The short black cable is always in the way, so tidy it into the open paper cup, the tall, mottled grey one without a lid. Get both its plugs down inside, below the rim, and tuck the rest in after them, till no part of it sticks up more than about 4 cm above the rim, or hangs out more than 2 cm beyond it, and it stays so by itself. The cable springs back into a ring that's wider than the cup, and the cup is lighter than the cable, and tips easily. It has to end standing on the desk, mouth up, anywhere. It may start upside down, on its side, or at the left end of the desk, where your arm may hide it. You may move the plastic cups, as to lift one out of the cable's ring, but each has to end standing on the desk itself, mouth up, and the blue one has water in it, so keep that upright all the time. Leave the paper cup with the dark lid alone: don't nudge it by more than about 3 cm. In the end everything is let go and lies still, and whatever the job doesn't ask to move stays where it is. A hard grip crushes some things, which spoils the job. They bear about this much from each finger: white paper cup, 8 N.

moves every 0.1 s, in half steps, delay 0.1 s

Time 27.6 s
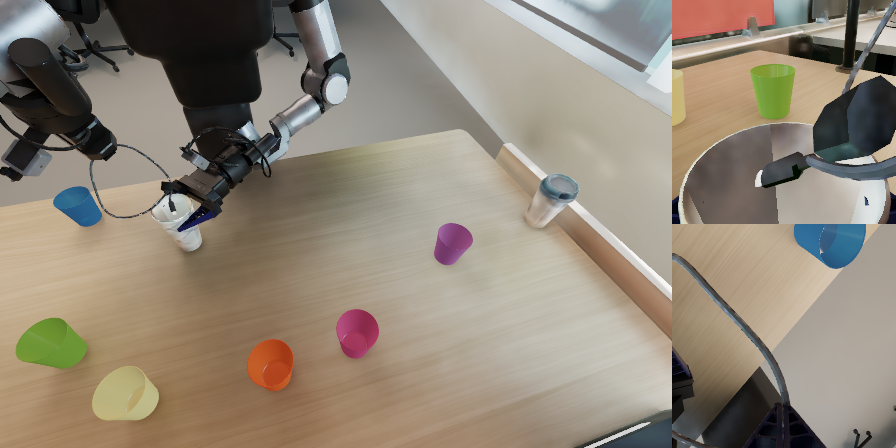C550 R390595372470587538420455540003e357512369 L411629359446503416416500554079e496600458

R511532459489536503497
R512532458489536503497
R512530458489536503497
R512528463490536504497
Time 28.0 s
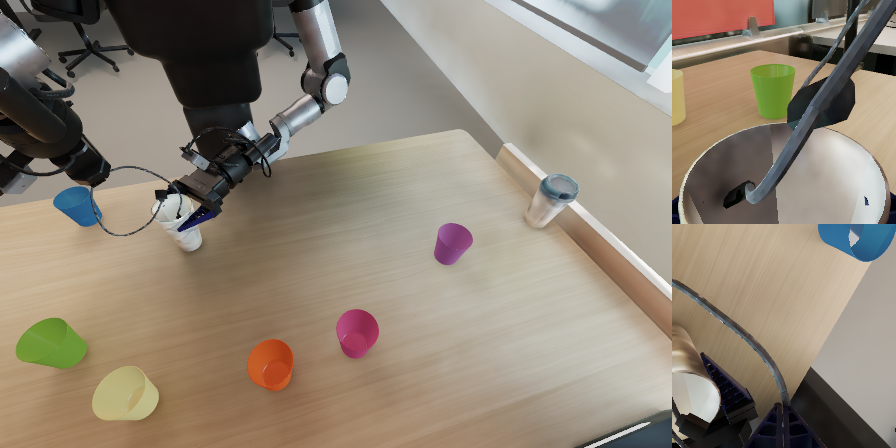C550 R393601364479590537434459563003e357515368 L411629359446503416416500554079e496600458

R509526469491536503497
R510518487493536501497
R508512500494536503497
R508508511497536503497e470512507
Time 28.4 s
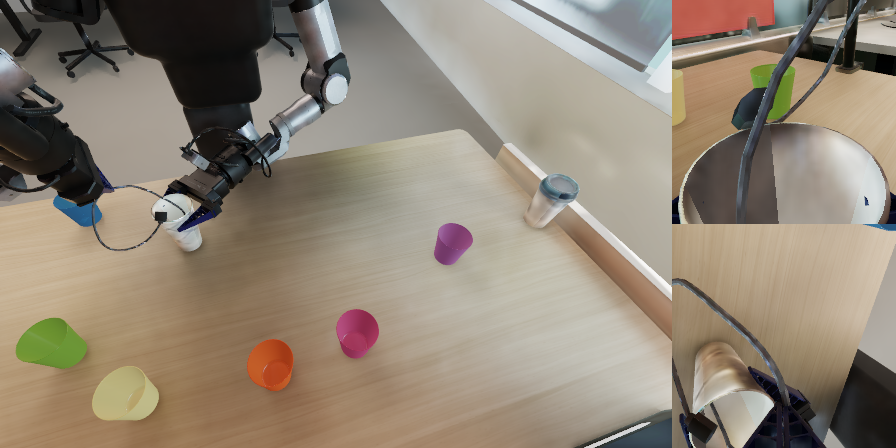C550 R396605359487592536454462580003e355516368 L411629359446503416416500554079e496600458

R507508513497536503497e466514508
R511508514496534501497
R511506514496534501497
R508506514496534501497
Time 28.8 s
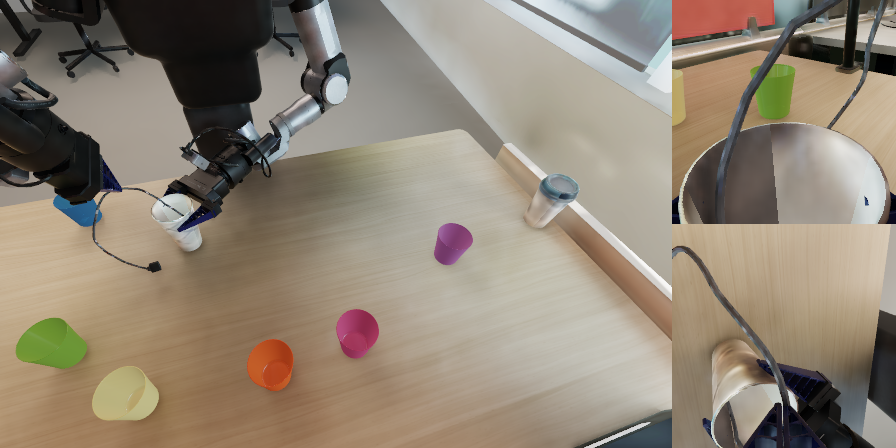C550 R398607361495593535478464591003e350517370 L411629359446503416416500554079e496600458

R508506514497536503497
R508506514497536503497
R508506511496534501497
R511506512496534501497
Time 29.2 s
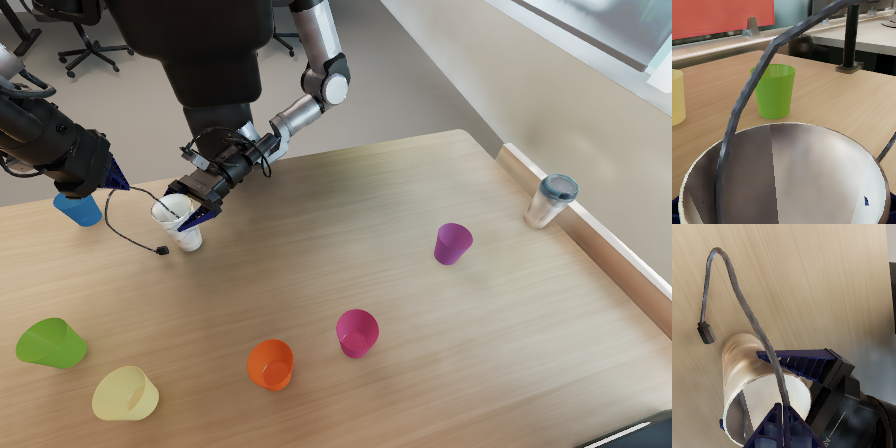C550 R400608363503594533504467594003e345516373 L411629359446503416416500554079e496600458

R517506514494534503497
R532508516494528503497e491506503
R542510518496522501497e504510496
R532508513499512499497
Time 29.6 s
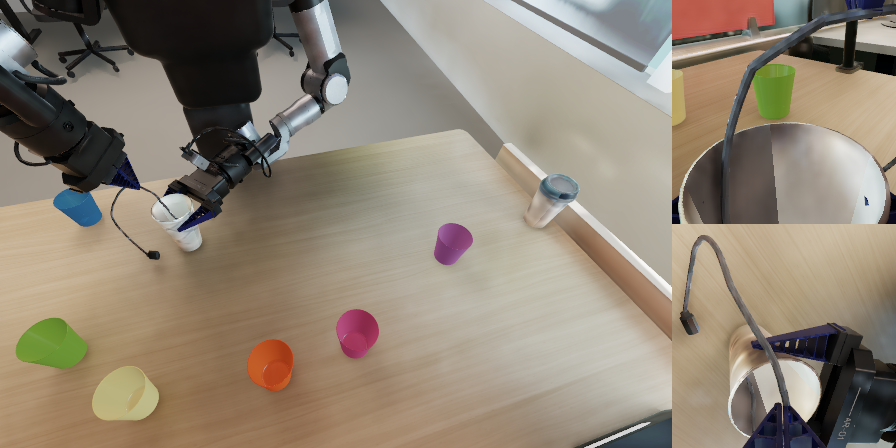C550 R406610366508596528528471592003e342515374 L411629359446503416416500554079e496600458

R525506512499508501498
R528506509497512503497
R528506509497508500498
R520506506497506500498
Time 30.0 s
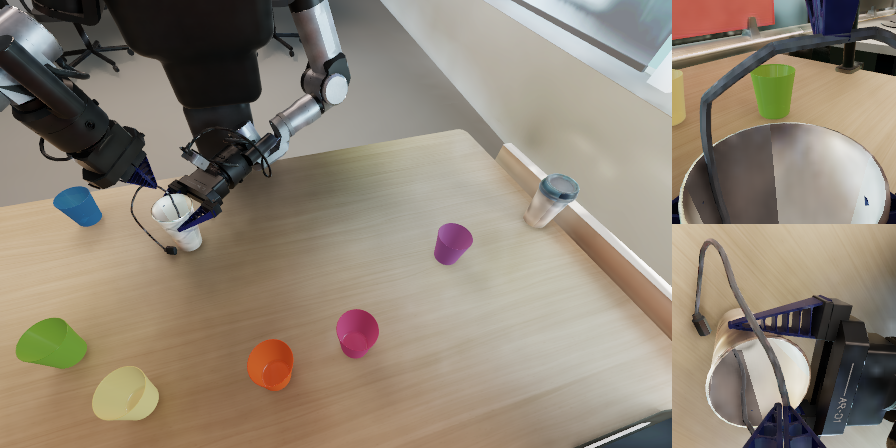C550 R412611368510596526535472589003e345515373 L411629359446503416416500554079e496600458

R517504506499506501498
R513502504
R510502502499504499498
R511502500497506500498
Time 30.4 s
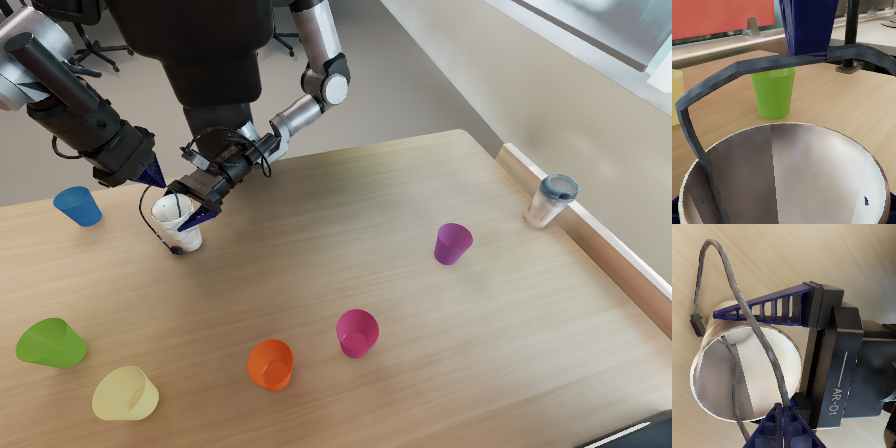C550 R415612369511596525539473588003e347515372 L411629359446503416416500554079e496600458

R511502503
R513504504499504501498
R507504502
Re497510500
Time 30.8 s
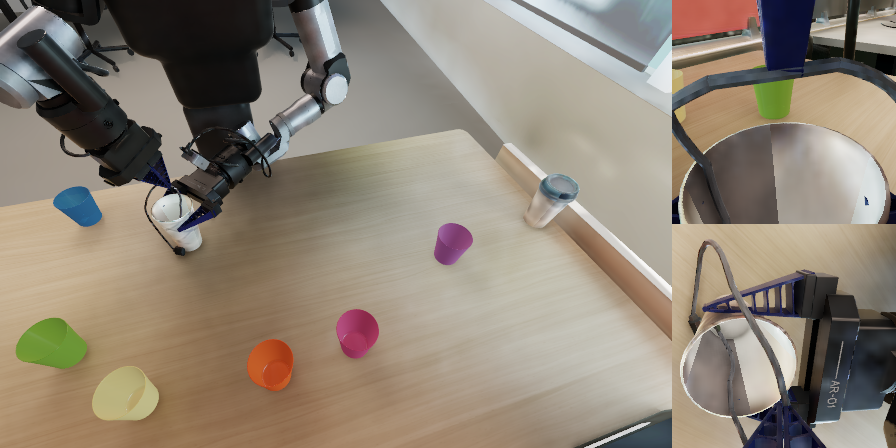C550 R417612370511597523542474587003e348515371 L411629359446503416416500554079e496600458

Re494508500
hold
hold
hold
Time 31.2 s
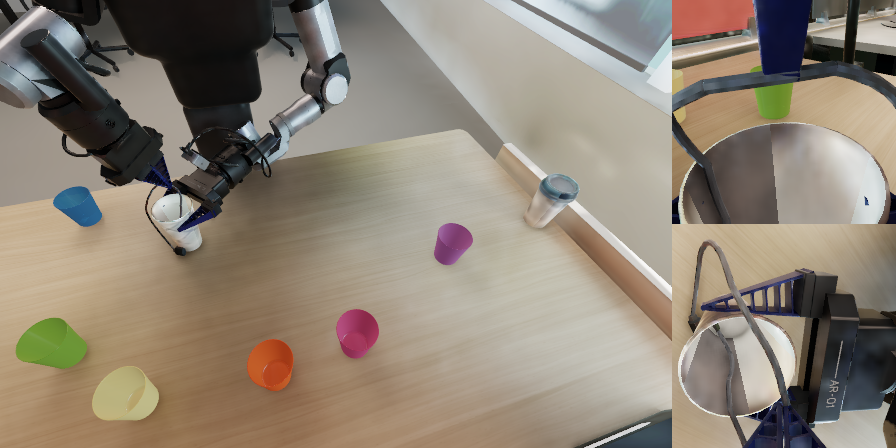C550 R418612370511597523542474587003e348516371 L411629359446503416416500554079e496600458

R501512499497506497498
R503522497494510497498
R500546500490518498498
R501562496486524497498
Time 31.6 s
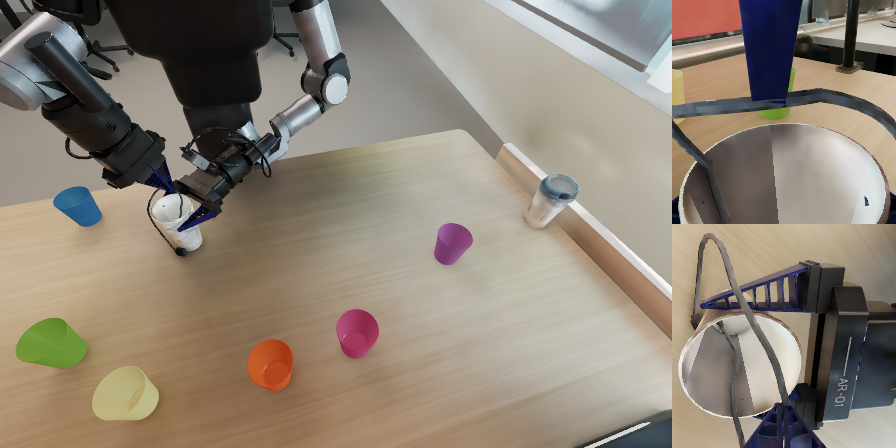C550 R419616368514597518547477585003e347517371 L411629359446503416416500554079e496600458

R497568503489524500498
R494566503490526504498e503546492
R492560500491524511498e512552489
R490554498495524515498
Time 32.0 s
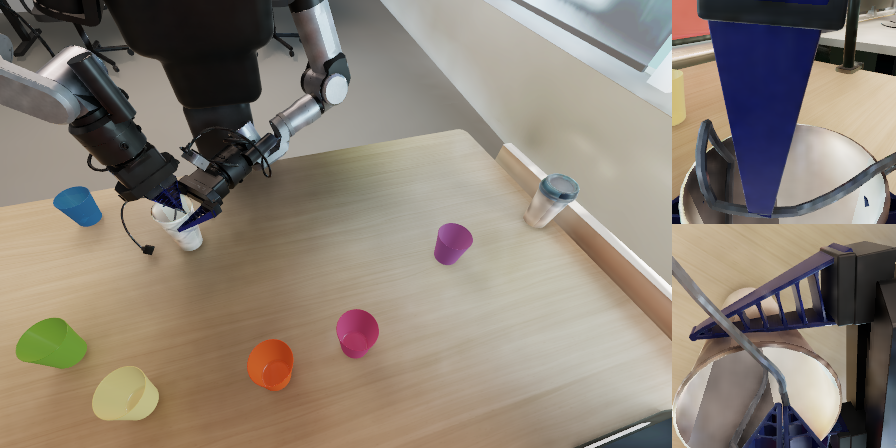C550 R419627367516598507562484577003e347522370 L411629359446503416416500554079e496600458

R489548491495524518498
R483548491495526521498
R485538495497518517498e519552493
R489526497497510511498e503552500
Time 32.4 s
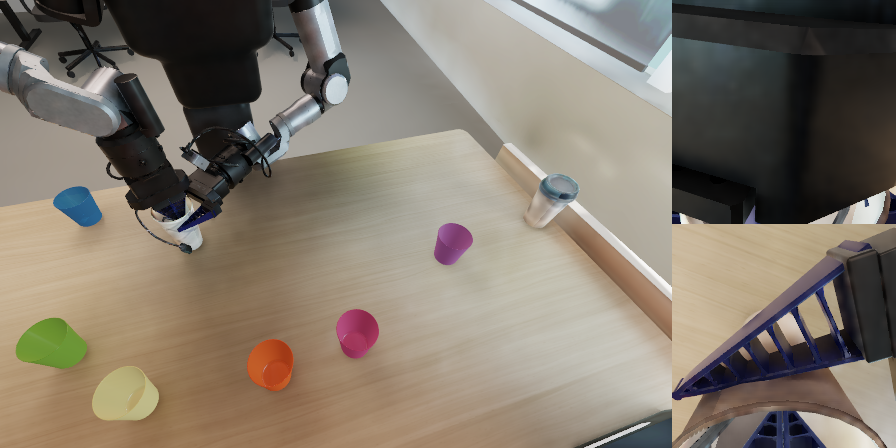C550 R417638366503600501577497564003e355530367 L411629359446503416416500554079e496600458

R497512497499508504514
R499504499501502501508
hold
hold
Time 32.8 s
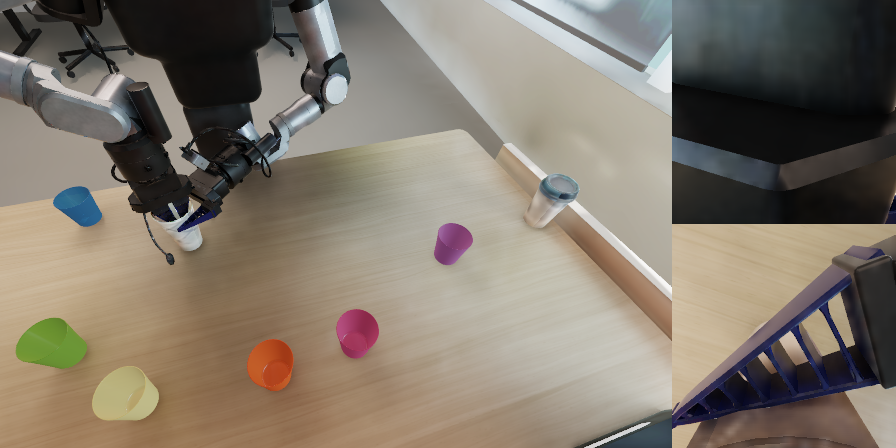C550 R416640366500600500579500561012e355536367 L411629359446503416416500554079e496600458

hold
hold
R500486497
R500474497
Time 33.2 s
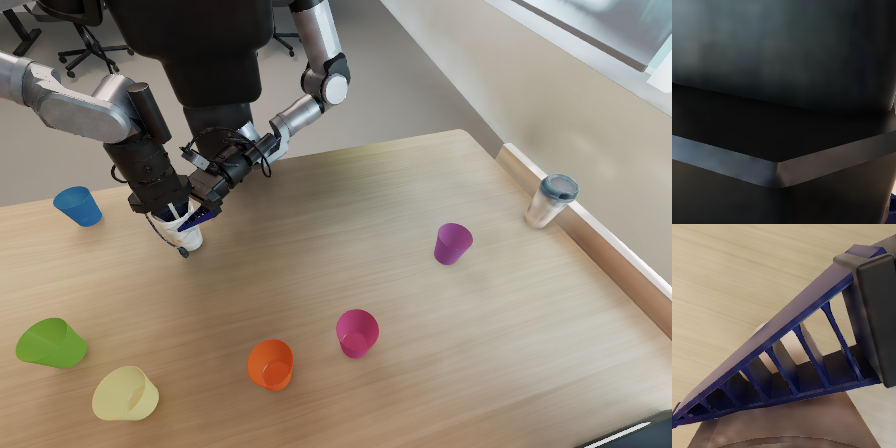C550 R416640366500600501580500561011e355535367 L411629359446503416416500554079e496600458

R503444497
R503420500e474478508
R507408499e473476509
R507408502
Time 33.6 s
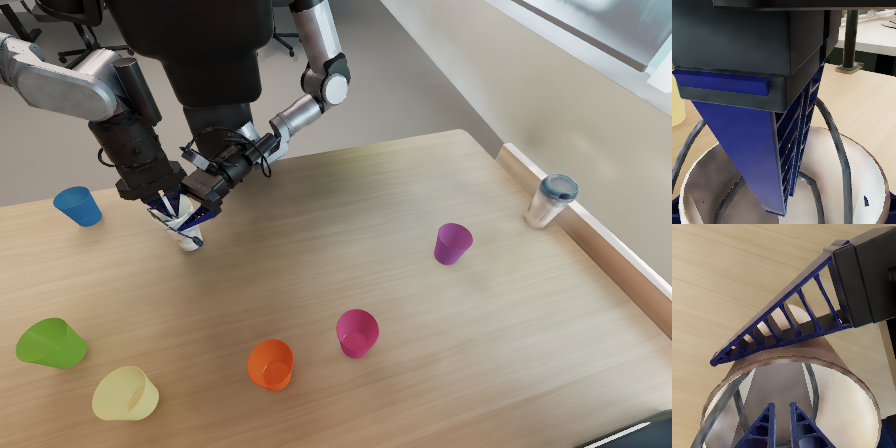C550 R415628365499600500580501560011e352531368 L411629359446503416416500554079e496600458

R509420489504494501505
R512434478510490504505
R516456462517488506500
R519472459520486506500
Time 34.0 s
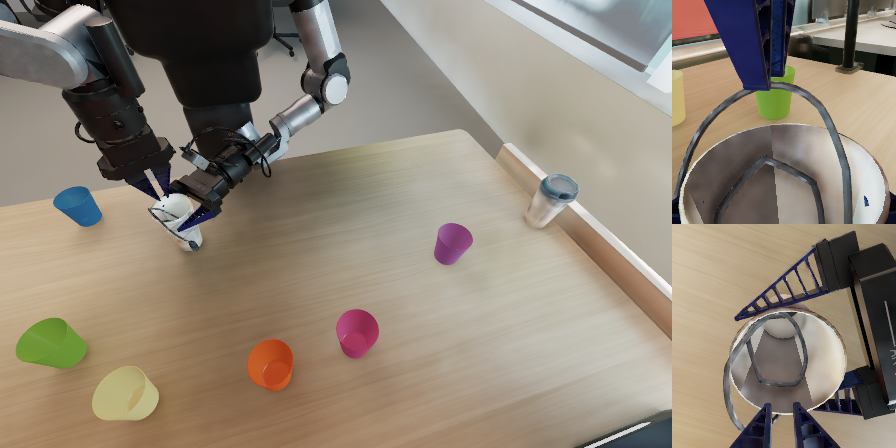C550 R416614363496600507576498565015e352525368 L411629359446503416416500554079e496600458

R513486468513494504500
R512488475508494503500
R510488479510492504500
R510488479510494504500e531514492
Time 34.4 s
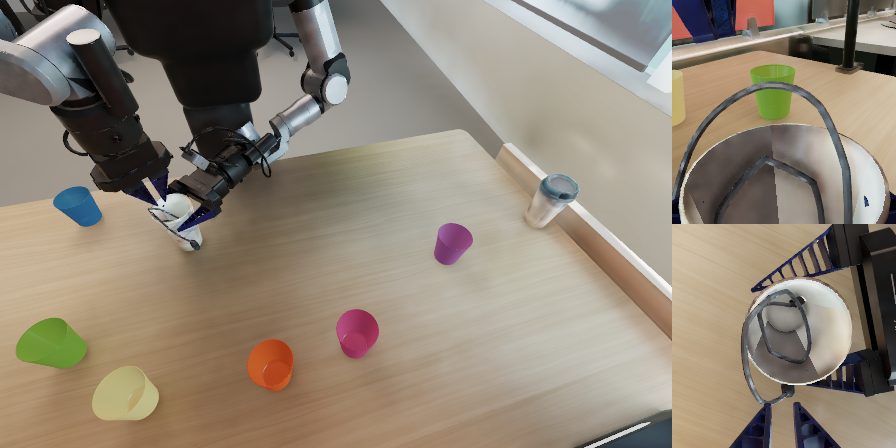C550 R418611357491598517572495570015e359526366 L411629359446503416416500554079e496600458

R509490483508494503500e526514495
R509494489508496500500
R506496494
R504494493504498501500
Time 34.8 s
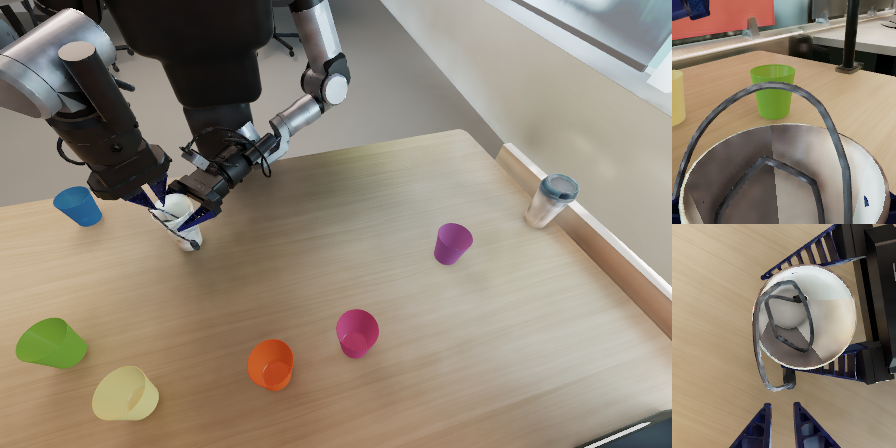C550 R419609353488597522569492572015e365528365 L411629359446503416416500554079e496600458

R507494493506494503500
R509492489506496503500
R506494492
R503498497
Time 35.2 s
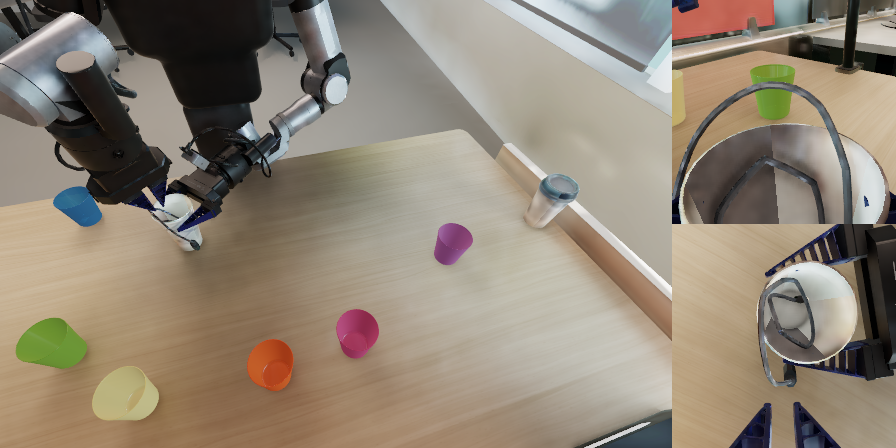C550 R420608351486596525568491573015e369528364 L411629359446503416416500554079e496600458

hold
R503498503
R503498503
R503498503
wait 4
R500518497503496503500
R502534493506496506500
R496556490505498509500
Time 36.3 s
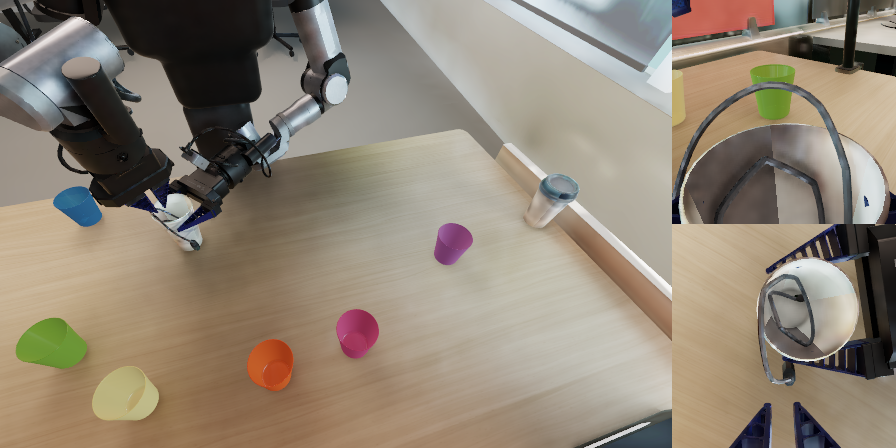C550 R421610351484595526566490574015e371530364 L411629359446503416416500554079e496600458

R493570490504496510500
R492562500503498506500
R490544507
R490528507
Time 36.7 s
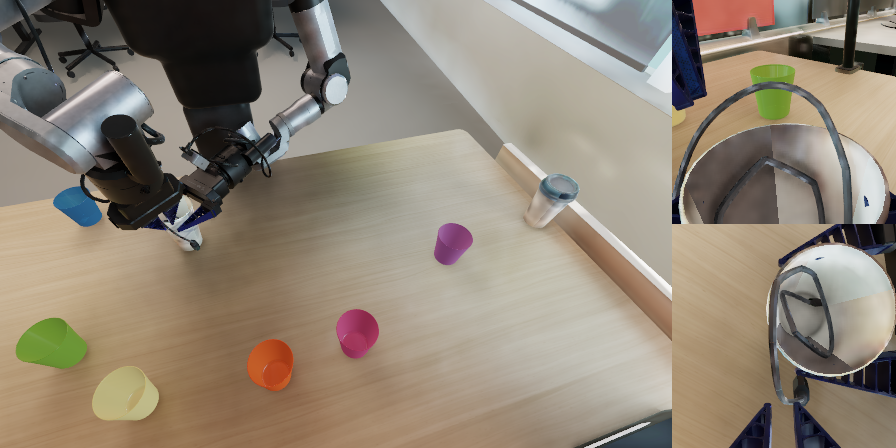C550 R420621350479594528565492576015e377536364 L411629359446503416416500554079e496600458

R493522507
R496512501500502500485
R497506500500502500485
R499502499500500500495
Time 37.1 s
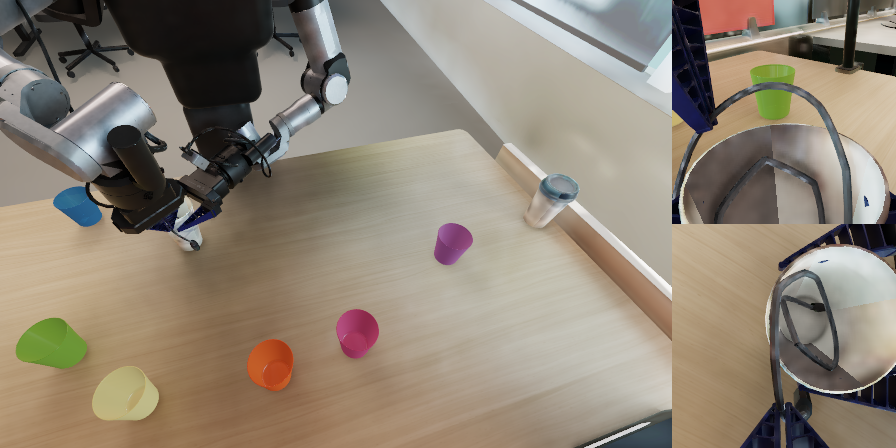C550 R419625351479594528565492576005e376538364 L411629359446503416416500554079e496600458

hold
hold
hold
R497498500494500497497
R497494500492498491497
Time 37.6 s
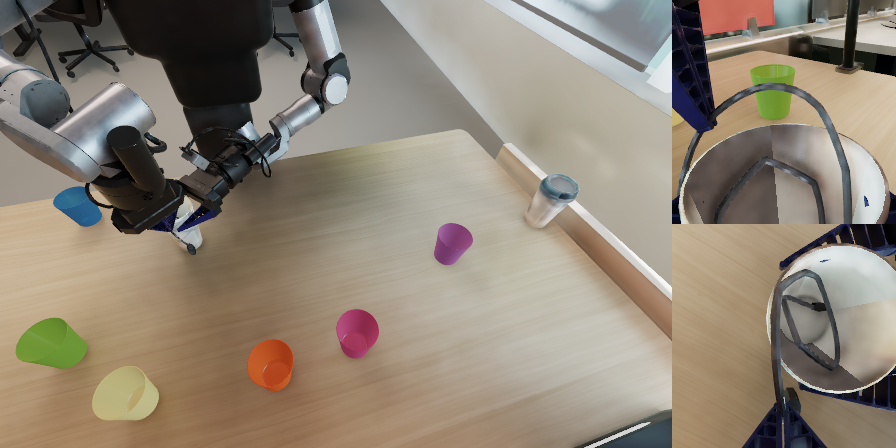C550 R419625351480594527565492576004e375537364 L411629359446503416416500554079e496600458

R499486504485492484497
R499480504479490478497
R500476508478486474497
R500476508476486473497
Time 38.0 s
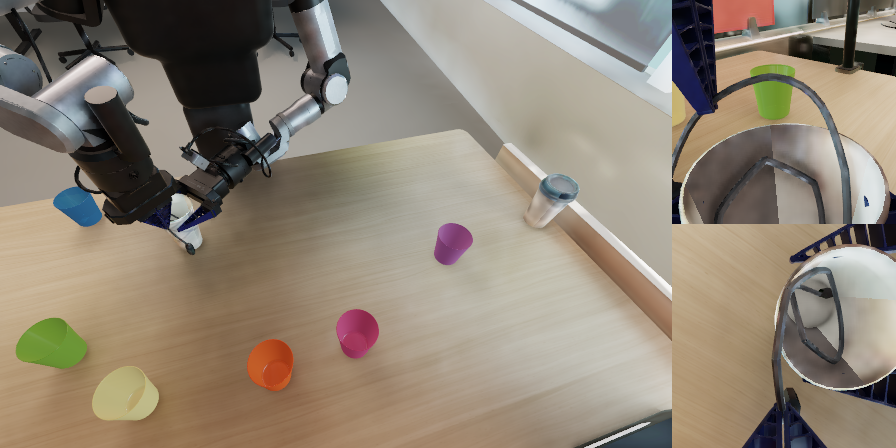C550 R418622351489598517561494579004e364534365 L411629359446503416416500554079e496600458

R495476515478488474497
R490476518478488474497
R483478525478486474497
R480480531479484476497
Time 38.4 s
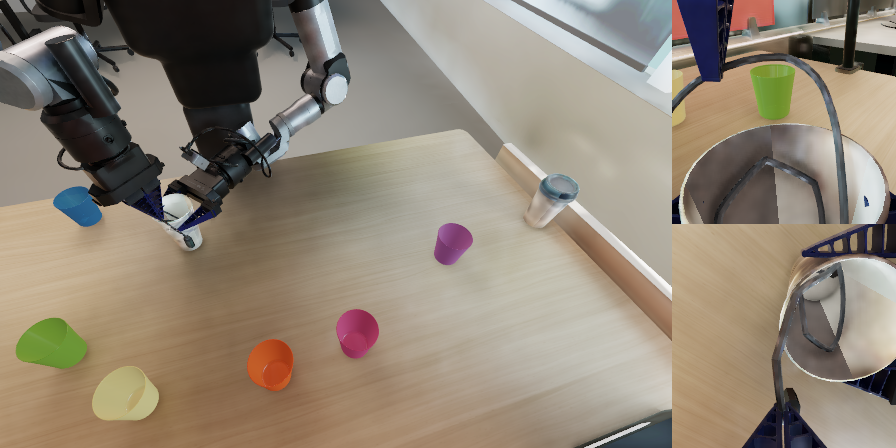C550 R417617352510599496552498585004e344528372 L411629359446503416416500554079e496600458

R477480534481484474497
R475480532481486474497
R465486536488484487497
R458488540493480498497
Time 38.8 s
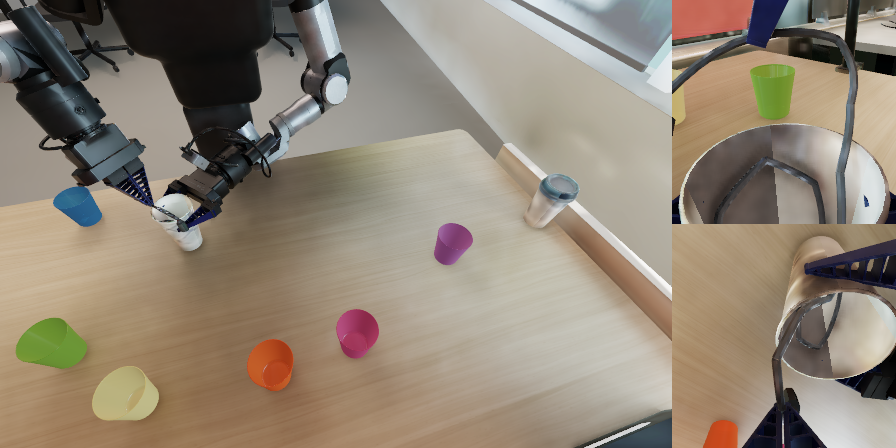C550 R412612357528595484543503590004e327523384 L411629359446503416416500554079e496600458

R451492536497480506497
R447494537498480510497
R474502519497476511497
R501512504497470511497
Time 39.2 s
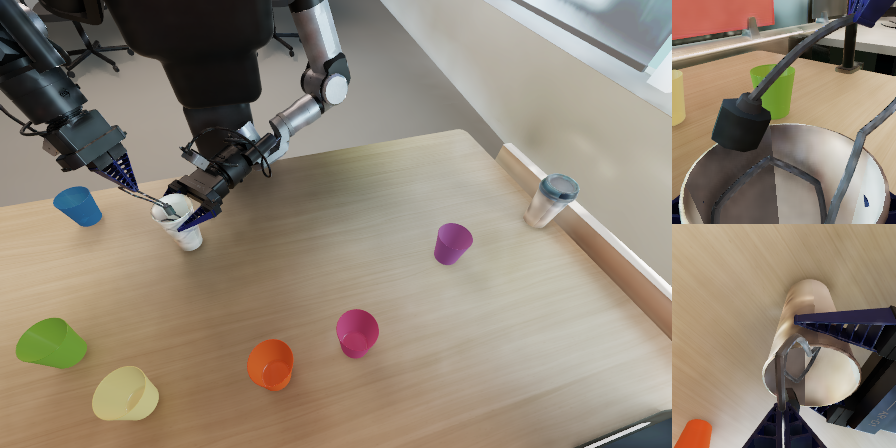C550 R403611364527595485527508596004e321518391 L411629359446503416416500554079e496600458

R519516493497468511497
R523518489496468513497
R526516489496466513497
R526516489496466513497
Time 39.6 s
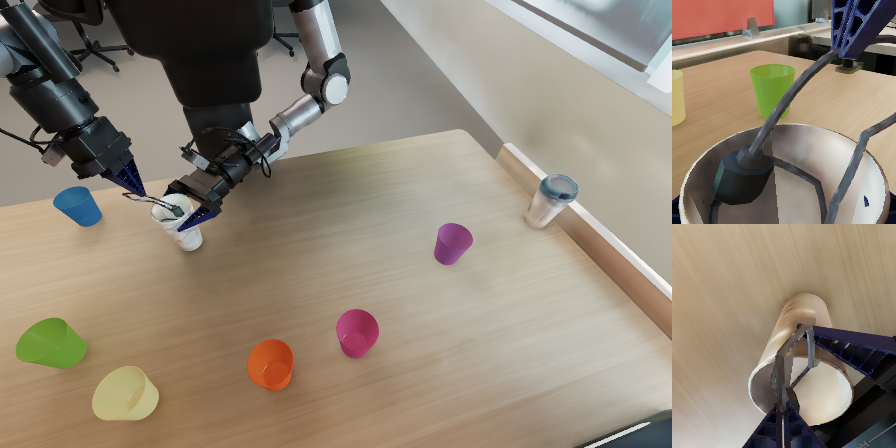C550 R406614363521597488502512599004e327521385 L411629359446503416416500554079e496600458

R524518488496468513497
R523518489496468513497
R524518491496468513497
R526518489496466513497e543530470
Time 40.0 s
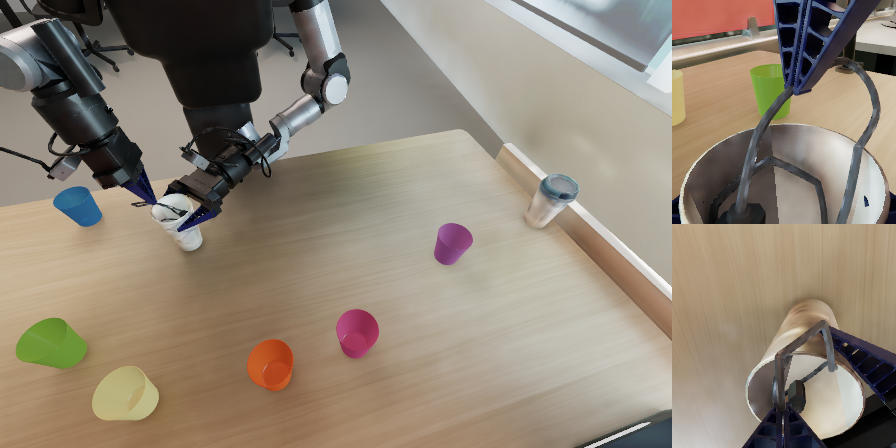C550 R411618361515598489476514596004e335526377 L411629359446503416416500554079e496600458

R523520492497466511497e539530474
R520524495498468510497
R513532504503468509497
R508538511508466509497
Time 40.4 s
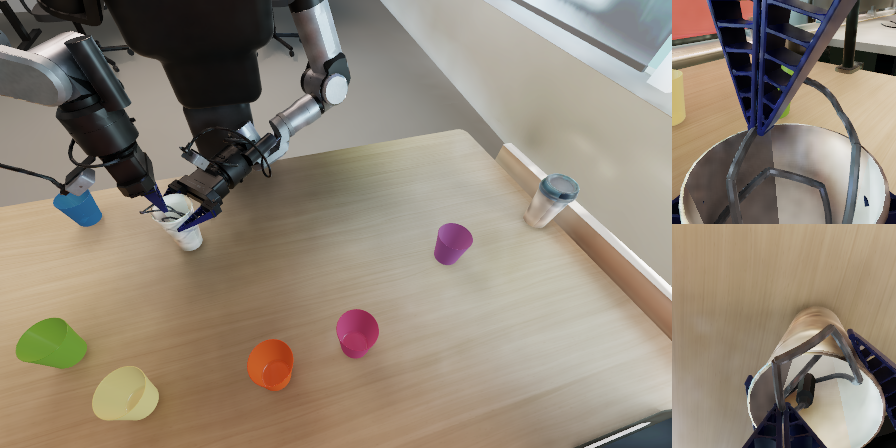C550 R415623360509599490451513586004e343531372 L411629359446503416416500554079e496600458

R504544516510466510497
R500546517508468509497
R495546518507470510497
R491546520505470511497
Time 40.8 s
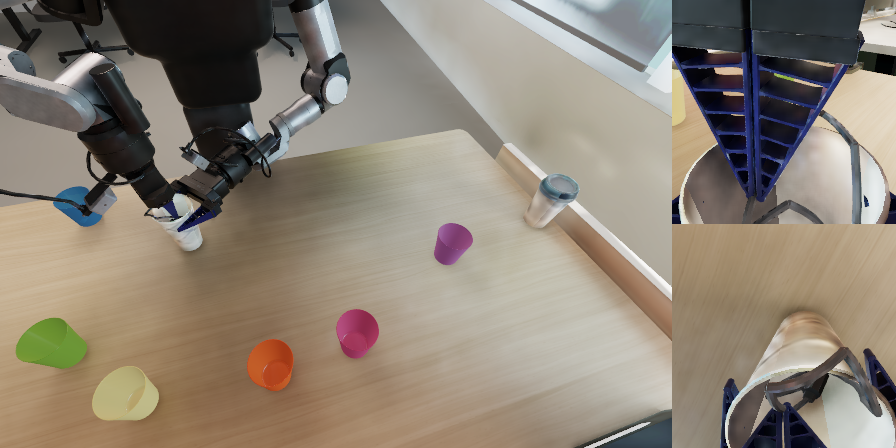C550 R417630363505600497430506572004e350536369 L411629359446503416416500554079e496600458

R490536515504478507497
R490526513503486506497e507522502
R490516510503494506515
R488510511504498504515
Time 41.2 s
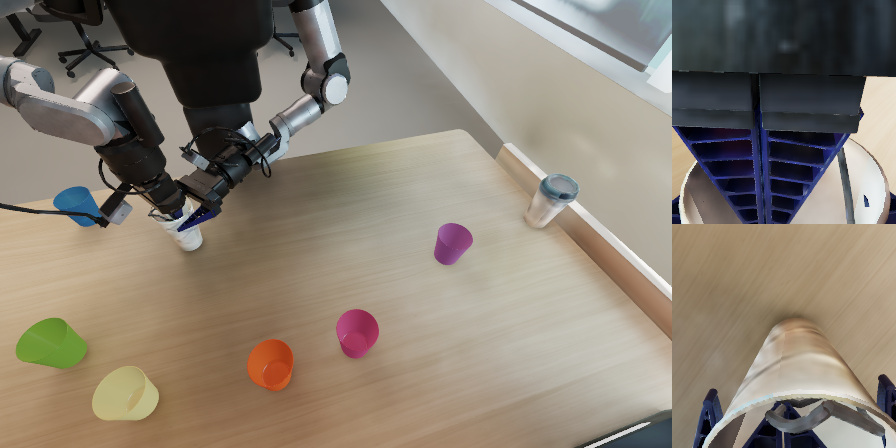C550 R417636364502600498420503561005e353539368 L410629359446504416416500554079e496600458

R487508507503500503512
R487508507501502504510
R486508508501502504509
R484508507503500503509
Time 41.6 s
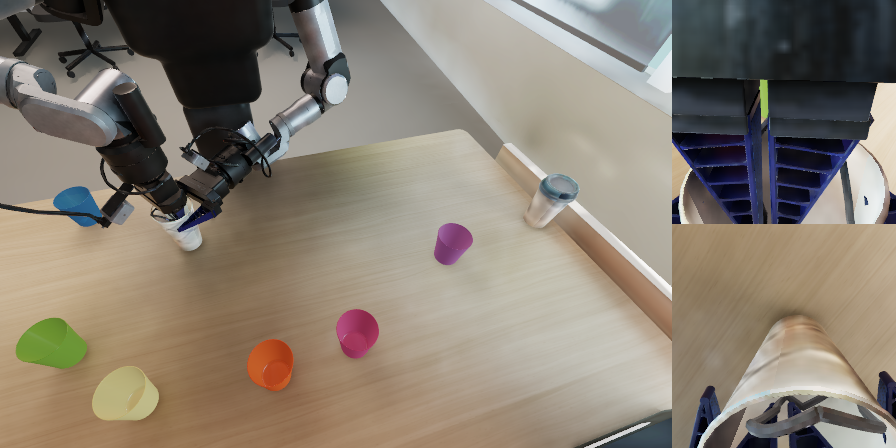C550 R417636364502600499420503560009e354540368 L411629359446503416416500554079e496600458

R484502507503506503509
R484494507503512506509
R486480505503522506510
R489468503501528504509
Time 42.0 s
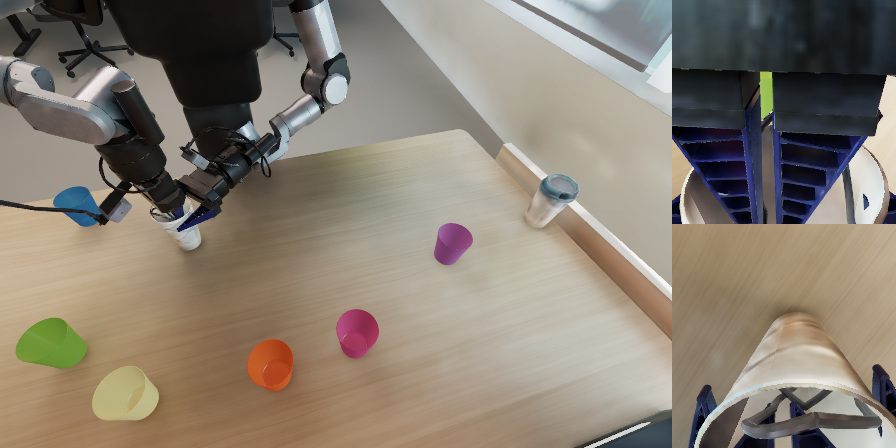C550 R417634365502600499425502566013e353539368 L410629359446503416416500554079e496600458

R490460504501530501506
R497454503500530500500
R501440499499532499500
R504428499499532499500
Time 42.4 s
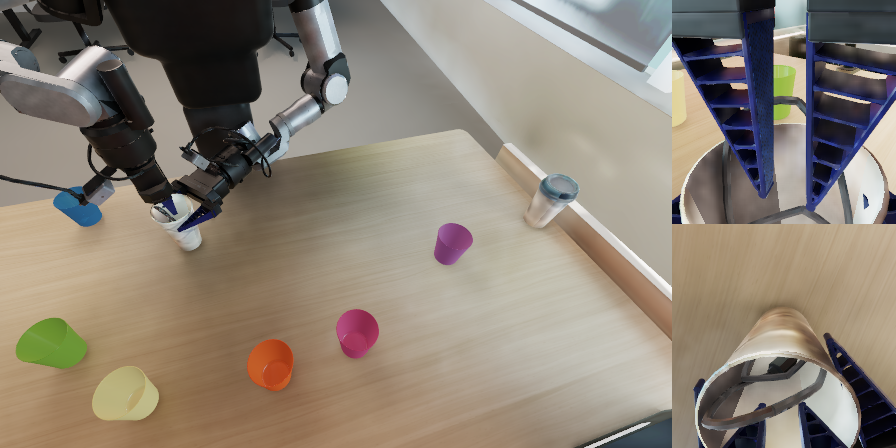C550 R415626366500600500442500582021e350535369 L411629359446503416416500554079e496600458

R503418497499530499500
R504414496499528499500e489470505
R504432496497522500500e493480504
R504454499499514499500
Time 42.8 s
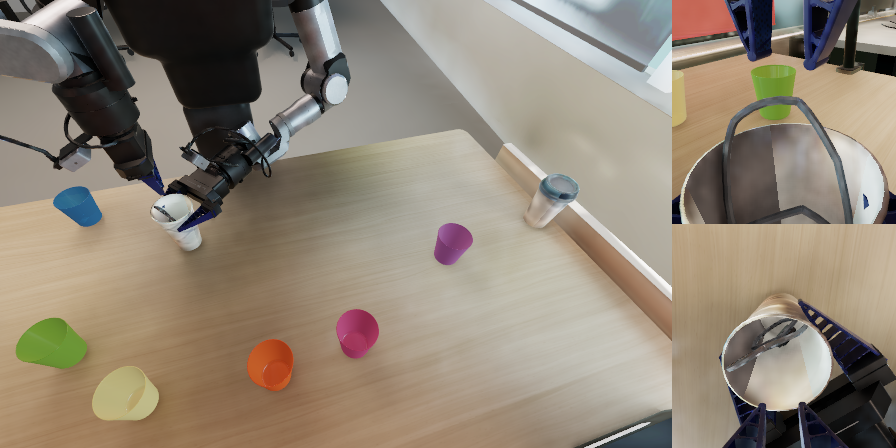C550 R415611366500600500462500592021e348528370 L411629359446503416416500554079e496600458

R501476499
R501490496
hold
hold
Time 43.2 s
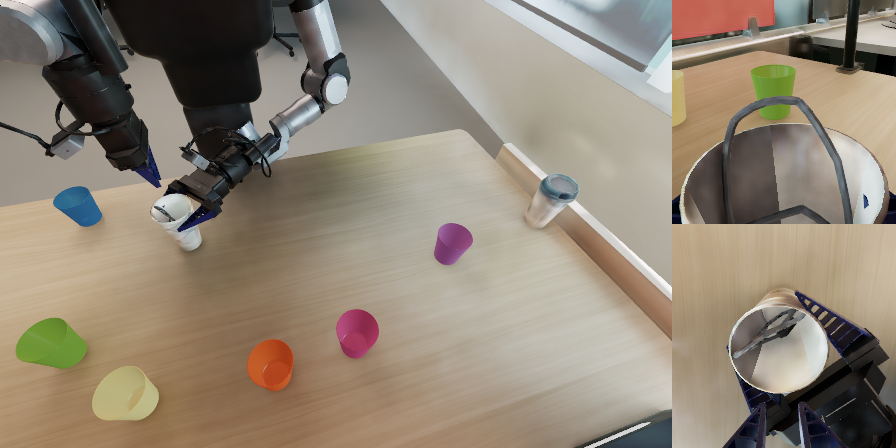C550 R415606365500600500466500594021e347526370 L411629359446503416416500554079e496600458

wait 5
L500500500500500500525
L500500500500500500525
L500500500500500500514
hold
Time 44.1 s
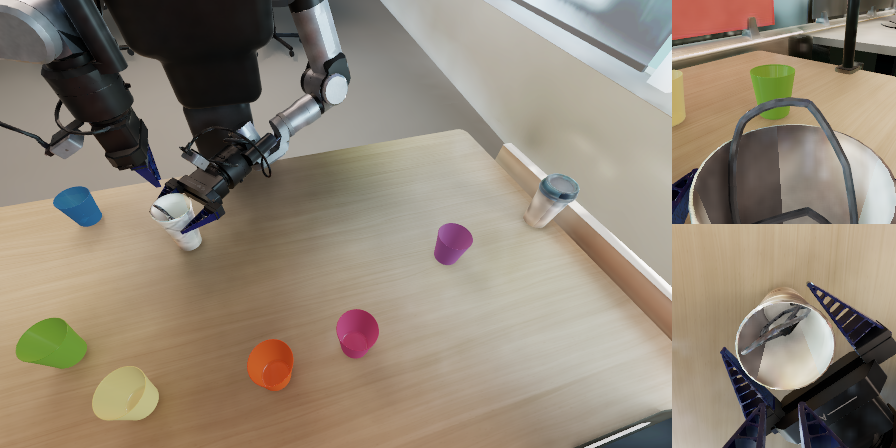C550 R415606365500600500466500594021e347526370 L411629359446503416416500554102e496600458

hold
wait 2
R493494498500500500509 L507500510
R486488497500500500509 L512500519
R475478494500500500526 L526496539
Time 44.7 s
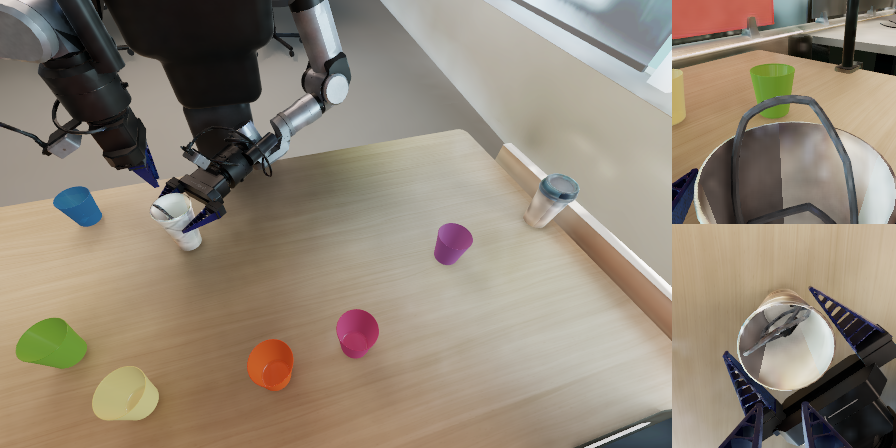C550 R414605365500600500466500594027e346525370 L411630361446504416416500554102e497599460

R465470492500500500522 L536490554e523494570
R476480492500500500512 L522494537e503498561
R485486495500500500523 L522494529
R483486497500500500522 L525486532
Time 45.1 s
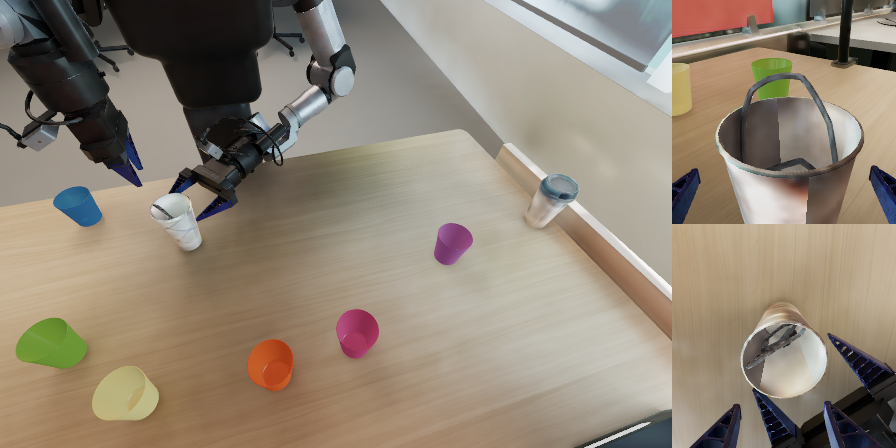C550 R409601364500600500466500594055e341523373 L416629369446504416416500554102e501598470

R483486494499500501512 L525488537
R486488497 L518486530e503490547
R490490498 L515490524e496492545
R493494498 L512496513
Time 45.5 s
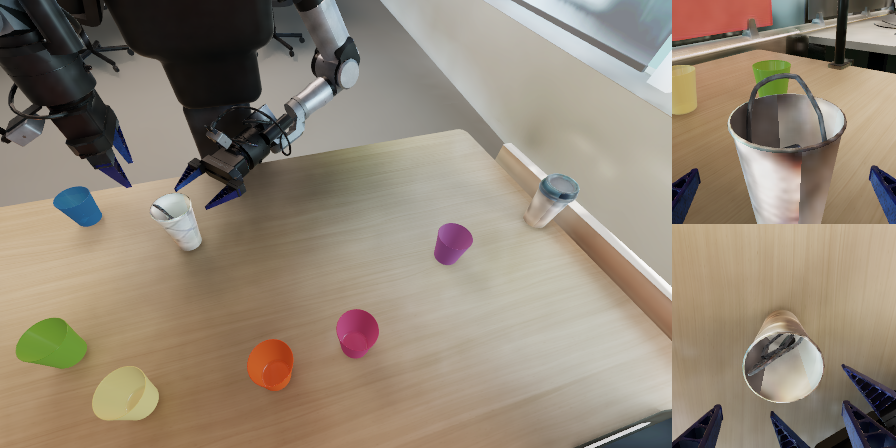C550 R406598362500600500466500594071e339521375 L421627376445503416416500555102e504596477

R494496500500500500509 L510494510
R494496500500500500509 L510494510
R494496500500498500505 L510494510
R496496501 L507494510e494496523
